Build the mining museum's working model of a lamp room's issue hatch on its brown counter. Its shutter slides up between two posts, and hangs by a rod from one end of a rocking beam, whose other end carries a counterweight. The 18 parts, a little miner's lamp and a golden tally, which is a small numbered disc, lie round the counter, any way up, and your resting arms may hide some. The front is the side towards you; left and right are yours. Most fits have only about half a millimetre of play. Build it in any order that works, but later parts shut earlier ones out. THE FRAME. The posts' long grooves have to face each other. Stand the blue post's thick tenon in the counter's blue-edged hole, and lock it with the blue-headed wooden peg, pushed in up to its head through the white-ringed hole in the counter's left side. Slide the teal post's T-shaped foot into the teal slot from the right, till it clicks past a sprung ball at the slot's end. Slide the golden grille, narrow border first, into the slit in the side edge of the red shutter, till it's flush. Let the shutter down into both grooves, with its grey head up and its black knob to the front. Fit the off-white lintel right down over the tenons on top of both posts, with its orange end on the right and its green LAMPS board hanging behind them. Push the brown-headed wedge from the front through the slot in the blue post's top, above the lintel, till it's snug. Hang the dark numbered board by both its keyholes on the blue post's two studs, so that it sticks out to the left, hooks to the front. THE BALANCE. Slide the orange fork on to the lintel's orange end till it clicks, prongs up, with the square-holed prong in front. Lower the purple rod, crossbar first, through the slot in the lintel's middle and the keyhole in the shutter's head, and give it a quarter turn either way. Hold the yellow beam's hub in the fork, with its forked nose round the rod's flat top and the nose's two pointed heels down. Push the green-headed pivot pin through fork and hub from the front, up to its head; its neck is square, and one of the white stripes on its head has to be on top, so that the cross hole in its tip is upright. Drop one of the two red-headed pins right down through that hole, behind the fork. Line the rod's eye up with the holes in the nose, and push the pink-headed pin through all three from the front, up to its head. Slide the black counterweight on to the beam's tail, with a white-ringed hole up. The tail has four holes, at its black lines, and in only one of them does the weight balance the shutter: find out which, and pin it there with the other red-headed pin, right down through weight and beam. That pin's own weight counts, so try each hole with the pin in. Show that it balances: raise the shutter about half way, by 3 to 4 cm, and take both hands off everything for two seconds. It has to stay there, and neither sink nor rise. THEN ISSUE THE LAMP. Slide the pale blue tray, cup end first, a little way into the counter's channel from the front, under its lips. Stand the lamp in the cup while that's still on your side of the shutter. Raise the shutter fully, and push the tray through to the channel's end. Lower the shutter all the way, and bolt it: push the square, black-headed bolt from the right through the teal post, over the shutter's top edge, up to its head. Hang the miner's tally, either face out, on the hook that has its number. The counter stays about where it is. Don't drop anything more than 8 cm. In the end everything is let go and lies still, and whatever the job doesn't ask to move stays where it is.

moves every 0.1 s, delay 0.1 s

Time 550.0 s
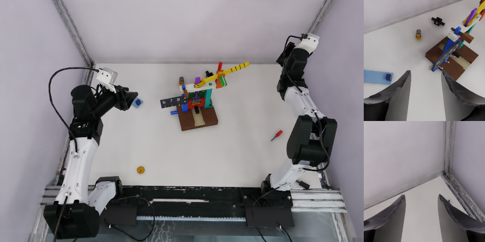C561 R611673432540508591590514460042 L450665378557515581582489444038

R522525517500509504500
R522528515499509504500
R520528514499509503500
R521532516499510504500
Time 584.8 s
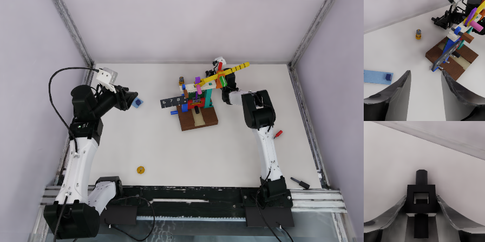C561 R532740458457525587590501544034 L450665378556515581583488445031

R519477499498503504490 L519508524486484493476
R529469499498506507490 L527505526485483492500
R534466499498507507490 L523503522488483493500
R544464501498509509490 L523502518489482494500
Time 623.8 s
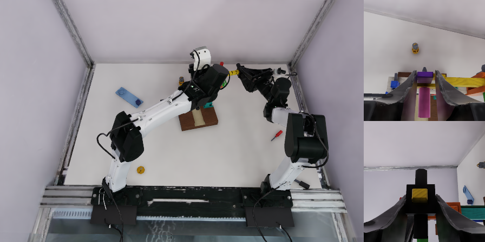C561 R559681416453496588495600502034 L510671405481526595597492521021

R500501500500500500467 L501499500500500499481
R501500501500499499490
hold
R498499500
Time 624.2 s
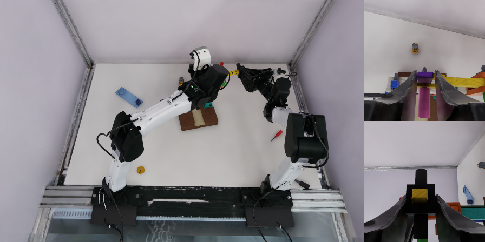C561 R559681416453496588495600502034 L510671405481526595597491522021

R494499500500498499490
R493499499
R494499499
R494499500
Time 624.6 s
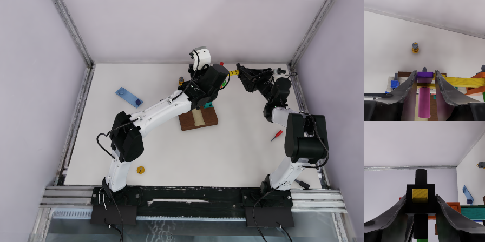C561 R559681415453497588496600502034 L510671405481526595597491522020

R495499500
R496499500
R495499500
R495499500
R496499500
R496499500
R497498500
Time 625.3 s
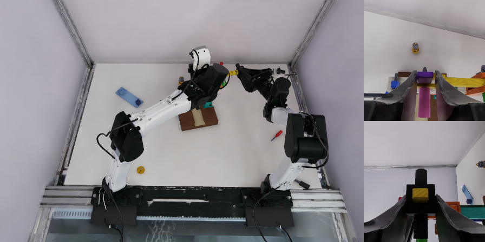C561 R559681415453497588496600501034 L510671405481526595597491522020

R498498500
R498498500
R498498500
R498499500
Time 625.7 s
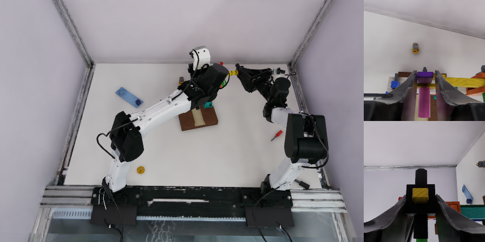C561 R558681415453497588496600501034 L510671405481526595597491522020

R498499500
R498498500
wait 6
R500499500500499501490
R499500501
R498500500
R497500500
R497500500
R498500500
R498500500
hold
hold
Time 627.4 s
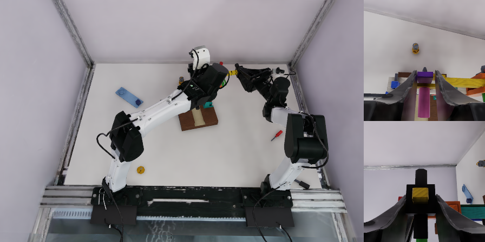C561 R558681415452497588496600501034 L510671405481526595597491522020

R500500500500499501527
R501500500500500500527
R501500501500500500526
R507501503
R512501505500505500500
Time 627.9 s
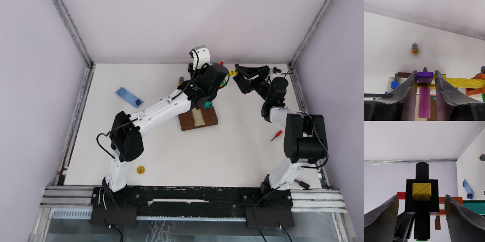C561 R554681414448497586496600501060 L510671405481526595597491522020

R513501505500505500500
R513501505500505500500
R511502505500505500500
R509501504500504500500
R509502504500504500500
R508502503499503500500
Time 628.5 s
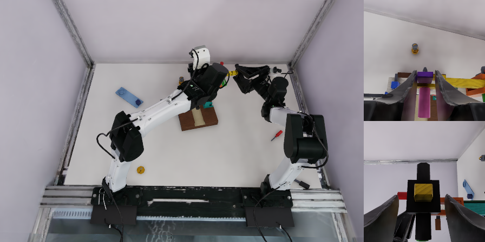C561 R555681415449497586496600502060 L510671405481526595597491522020

R505502502
R501502501
R499502500
R499502500
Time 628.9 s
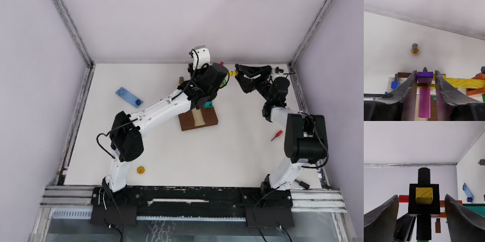C561 R557681415451497587496600502060 L510671405481526595597491522020

R499502500
R499502500
R498502500
R499502500
R499502500
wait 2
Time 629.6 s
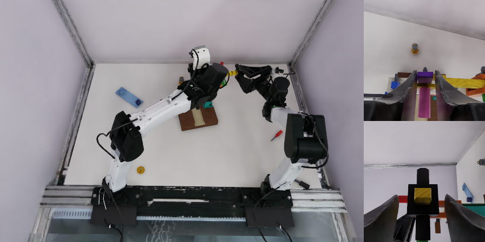C561 R557681415451497587496600501060 L510671405481526595597491522020

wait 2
R503499491501498500500
R507498483501497500500
R517504473499499498500
R526509465497503497500
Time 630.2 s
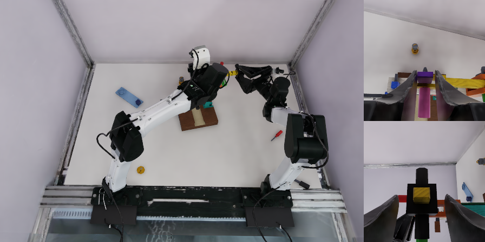C561 R558682414451498587496600500060 L510671405481526595597491522020

R527511462497504496500
R528518472494508493500
R529529481491510490500
R523530488490509491500
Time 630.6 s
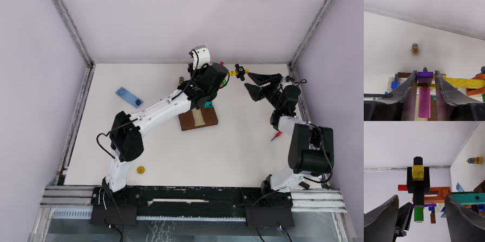C561 R567683406457502590500600498060 L510671405481526595597491522020

R526538493487511488480
R528542495485512486480
R532546494482514483485
R535547491481514481500
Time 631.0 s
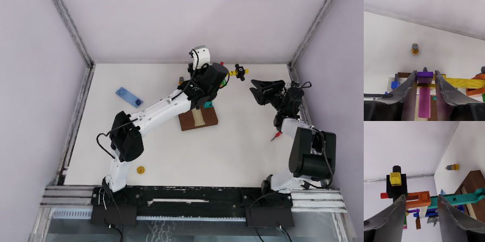C561 R575694405468519593511598484040 L510671405481526595597491522020

R535545488480513480500
R536543486481511479500
R536539484480510479500
R535537482480508479500
